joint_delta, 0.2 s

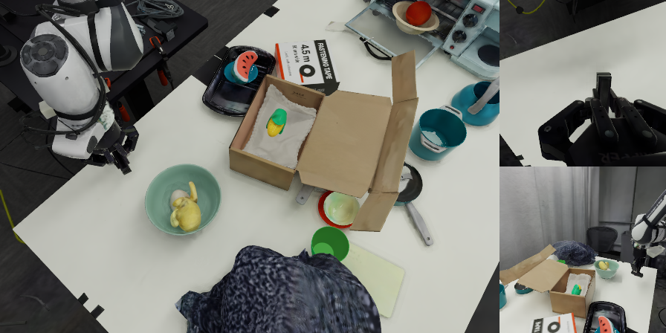R joints -13 17 -17 -132 10 148 -20, 451 -275 69, -1 0 -100, 31 95 0, 20. Camera 925 -379 790, -28 35 -89, 78 63 0

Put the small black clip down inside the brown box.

R523489507519485473511480
